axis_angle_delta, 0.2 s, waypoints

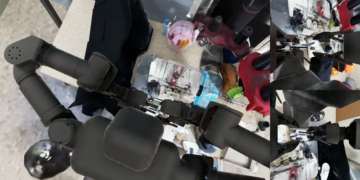R 207 -69 188, 0 56 -83, 100 1 1, 49. L 204 3 152, 1 -62 -78, -100 -1 0, 19. Camera 57 -9 1228, 19 7 -98, 35 -94 0

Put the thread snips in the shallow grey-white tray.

right position: -0.3 2.1 -3.6; rotation: -0.42 0.90 0.15 0.4; gripper: 4.6
left position: 0.0 0.1 0.1; rotation: -0.91 -0.10 0.41 0.3; gripper: 0.7
